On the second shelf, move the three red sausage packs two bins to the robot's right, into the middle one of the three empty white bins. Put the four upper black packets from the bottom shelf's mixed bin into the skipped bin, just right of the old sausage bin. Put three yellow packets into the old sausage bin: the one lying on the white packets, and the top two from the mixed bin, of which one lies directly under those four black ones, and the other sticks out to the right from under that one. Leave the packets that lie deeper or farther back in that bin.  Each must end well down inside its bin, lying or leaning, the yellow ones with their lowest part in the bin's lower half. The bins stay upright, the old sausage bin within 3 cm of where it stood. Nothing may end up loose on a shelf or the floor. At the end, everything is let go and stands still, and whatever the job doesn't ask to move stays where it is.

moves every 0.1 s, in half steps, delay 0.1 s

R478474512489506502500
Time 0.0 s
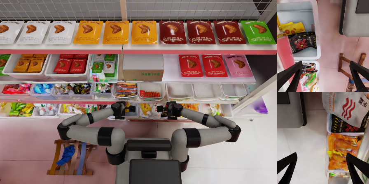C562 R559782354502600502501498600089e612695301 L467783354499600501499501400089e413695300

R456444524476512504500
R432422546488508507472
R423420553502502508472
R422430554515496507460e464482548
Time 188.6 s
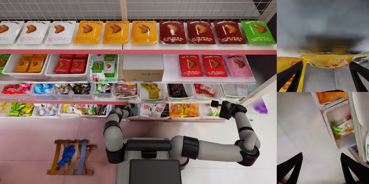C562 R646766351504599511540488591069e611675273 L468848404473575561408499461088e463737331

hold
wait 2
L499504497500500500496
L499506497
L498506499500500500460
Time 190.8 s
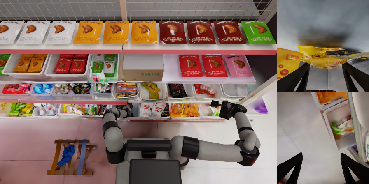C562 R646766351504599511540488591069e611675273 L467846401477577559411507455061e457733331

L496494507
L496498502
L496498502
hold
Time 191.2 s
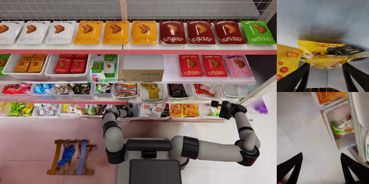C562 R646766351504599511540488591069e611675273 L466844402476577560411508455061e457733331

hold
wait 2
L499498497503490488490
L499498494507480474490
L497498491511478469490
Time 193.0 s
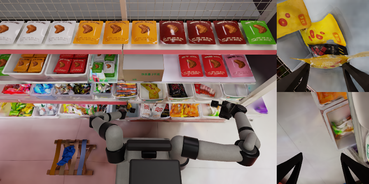C562 R646766351504599511540488591069e611675273 L463836396492578562472558423061e437732323

L494490465491476470490
L495486461491482477490
L498486456489488483490
L501486458492496490490
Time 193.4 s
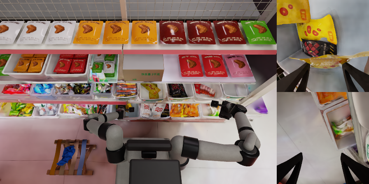C562 R646766351504599511540488591069e611675273 L462834389497583556496556417061e430730318

L500484460496502495490
L499482461
L499480461
L498478466503502502490e476488475
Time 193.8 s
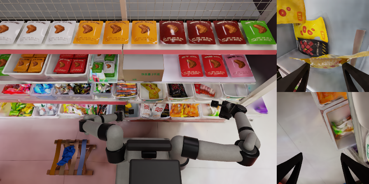C562 R646766351504599511540488591069e611675273 L463830381501585553501553415061e424725315

L497476467e474490474
L497476467
L500474467
L504466472497502501490
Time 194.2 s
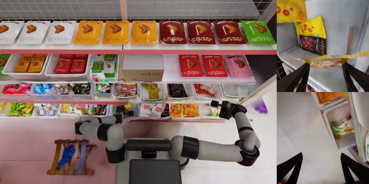C562 R646766351504599511540488591069e611675273 L462824375500584554500554416061e421722311

L505458477495500504490
L500452474487496508490
L501450462481494511490
L508444448472492513490
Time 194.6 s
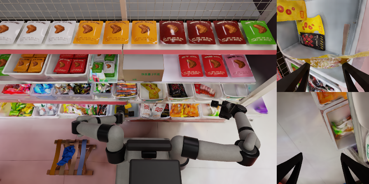C562 R646766351504599511540488591069e611675273 L463816371495587549500549413061e419715310

L514438438470492514490
L538428434468496508490
L554424435469498504490
L578414453477506502490
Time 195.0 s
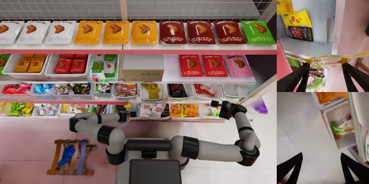C562 R646766351504599511540488591069e611675273 L466803358486595529502530405061e420706312

L589410465484514499490
L599404483495520497490
L598400497501520498490
L595394523513522499490
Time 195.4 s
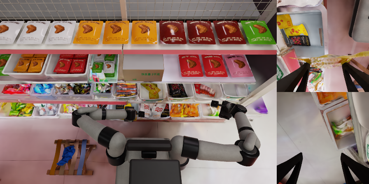C562 R646766351504599511540488591069e611675273 L483785352487597521495520402061e426697318

L595390538523522498490
L588394548528520497490
L589398551532520495490e557438523
L584412557533516493490e552448519
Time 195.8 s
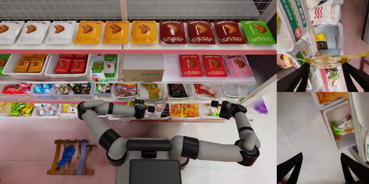C562 R646766351504599511540488591069e611675273 L501763360493593537483535408061e435689325

L585420572538514489490
L576452581537512483490
L566482581534510481490
L546526580526506481490e514548523
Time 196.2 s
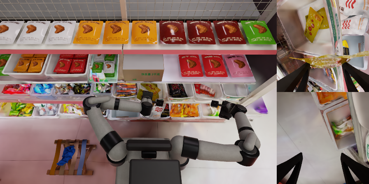C562 R646766351504599511540488591069e611675273 L515749374503580559479559422061e443685328

L533556574522504481490e510560521
L515574562513502487490
L505576551505502492490
L506556554505502496490
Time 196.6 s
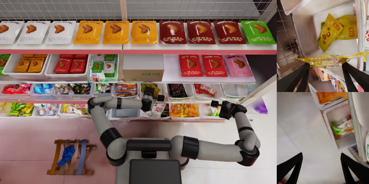C562 R646766351504599511540488591069e611675273 L520758389512570570485571431061e445695332

L504546560
L506538561502508504490
L507534559500512507490
L505530555502516518490
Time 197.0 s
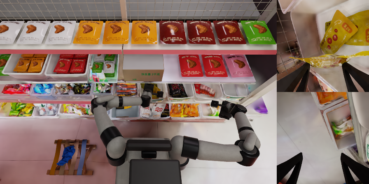C562 R646766351504599511540488591069e611675273 L520766402514568572483573434061e448698334

L507520555504522527490
L511526538499524531490
L509528530495522533490
L509534520492522535490
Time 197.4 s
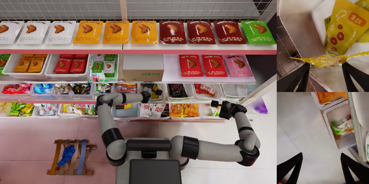C562 R646766351504599511540488591069e611675273 L520771412510570570463568437061e455695336

L506538516490522534490
L506524509494514520490
L503510502499506509490
L504504498
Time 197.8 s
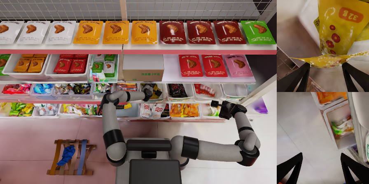C562 R646766351504599511540488591069e611675273 L521776415504575566446557439061e463693337

L498506499
L496506499
L496506499
L498504499
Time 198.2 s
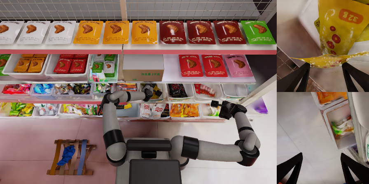C562 R646766351504599511540488591069e611675273 L521776415504575566445557439061e463693337

hold
hold
hold
hold
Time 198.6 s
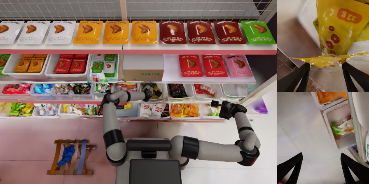C562 R646766351504599511540488591069e611675273 L521776415504575566444557439061e463693337

L500500500498500499514
L500500500498500499512
L500498500500498500511
hold
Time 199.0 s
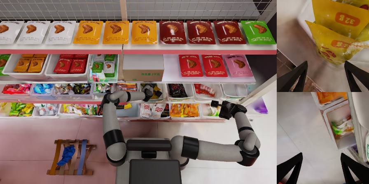C562 R646766351504599511540488591069e611675273 L521777415504575566444556439070e463693337

hold
hold
hold
L499484494504494486500
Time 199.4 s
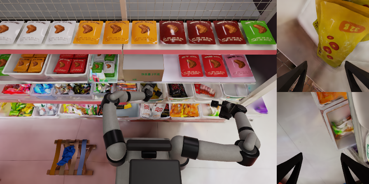C562 R646766351504599511540488591069e611675273 L521776415504575566444556439071e463692337

L500466488507488474500
L501462479507482467500
L499474473505480467500
L501486462499480468496
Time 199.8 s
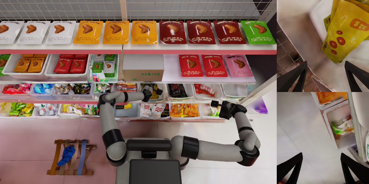C562 R646766351504599511540488591069e611675273 L521770413509571570460567438071e457693336

L501492458495480468500
L503490444496484473480
L501486436499486480483
L500478431499492490474
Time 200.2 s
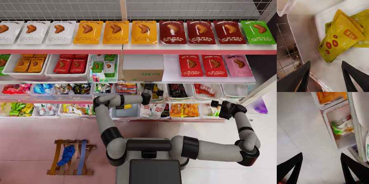C562 R646766351504599511540488591069e611675273 L521767403514570570482572433054e450697335

L499468435501496496485
L499476461501498498491
L496466462496498499488
L488450449489498502488
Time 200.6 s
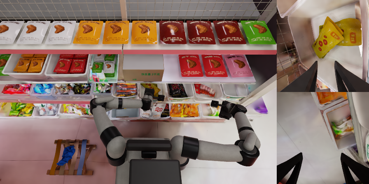C562 R646766351504599511540488591069e611675273 L522764392515570570485571431032e446699333

L488446435481502504494
L483456439477502506500
L481470452481500507500
L481482449481500507512
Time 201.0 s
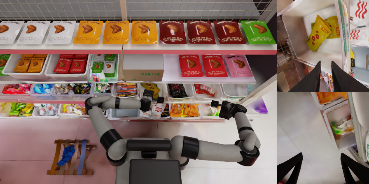C562 R646766351504599511540488591069e611675273 L519756381512579560484561423020e443689330

L479494441477500509512
L480498442477502509507
L483500453484502506540e501456479
L485504461487500506540e503460481
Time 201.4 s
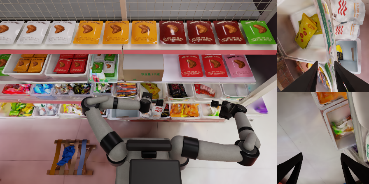C562 R646766351504599511540488591069e611675273 L515754370507588546480547414037e441682326

L488504471492500505526
L494500480494502501507
L494504477493502503500
L495504478493502503500e506474487
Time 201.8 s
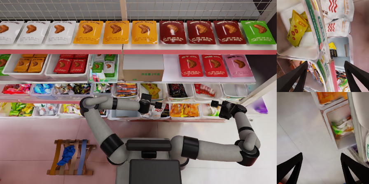C562 R646766351504599511540488591069e611675273 L512755365504591542479541411069e441677323

L499504480494502501500e509472487
L500502486497502501500
L498498496499500502500
L497502491496502502500
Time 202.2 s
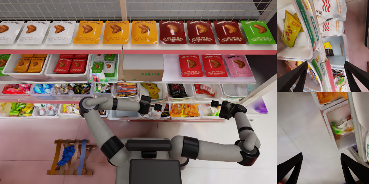C562 R646766351504599511540488591069e611675273 L511755361503593538478537410069e442673322

L498504489
L501504491
L501502496e503490495
Le504490493
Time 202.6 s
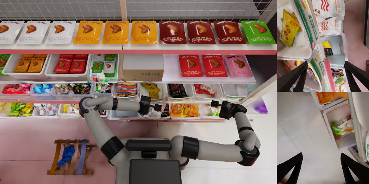C562 R646766351504599511540488591069e611675273 L511755360501593536477536409069e443672321

hold
L502500504
hold
hold
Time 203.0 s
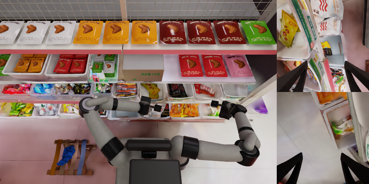C562 R646766351504599511540488591069e611675273 L511755359502593536477535409069e443671320

hold
hold
hold
hold
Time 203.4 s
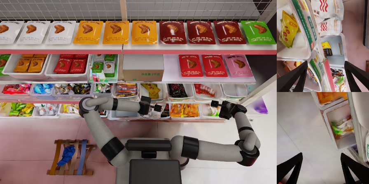C562 R646766351504599511540488591069e611675273 L511755359502593536477536409069e443671320

hold
hold
hold
hold
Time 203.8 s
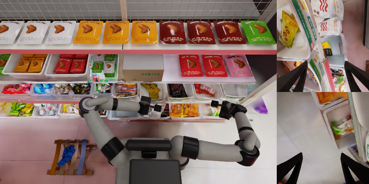C562 R646766351504599511540488591069e611675273 L511756359502593536477536409069e443671320

hold
hold
hold
hold
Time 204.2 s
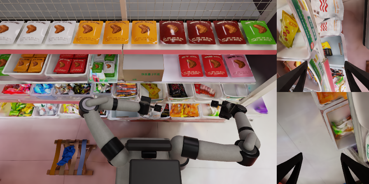C562 R646766351504599511540488591069e611675273 L511756359502593536477536409069e443671320

done
